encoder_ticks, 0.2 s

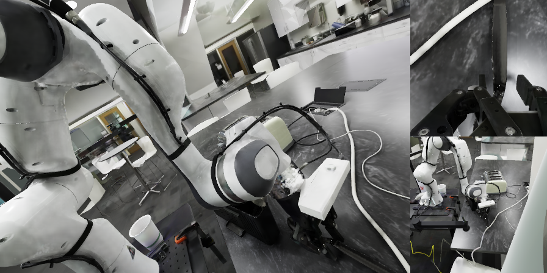R joints -6 31 -16 -133 -58 172 -74, 485 -192 21, 11 -32 -94, -94 -35 1, 44. Camera 326 -429 473, 13 94 -30, 84 -27 -48
1974,2400,1866,531,1388,4000,1206,44

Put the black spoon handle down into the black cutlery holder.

1981,2401,1863,533,1390,4000,1222,3
